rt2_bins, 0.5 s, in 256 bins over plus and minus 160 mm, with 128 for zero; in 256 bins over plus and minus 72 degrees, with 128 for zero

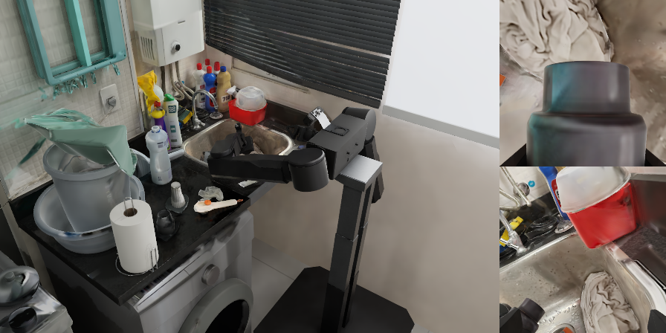R 341 -286 89, 97 -25 -6, -25 -88 -41, 70. L 522 -162 -33, 14 -67 -73, -80 -51 31, 54. Camera -546 1276 1097, 49 -67 -56, -81 -59 0

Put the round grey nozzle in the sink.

0 128 127 129 128 128 128 75 144 145 60 156 131 161 221
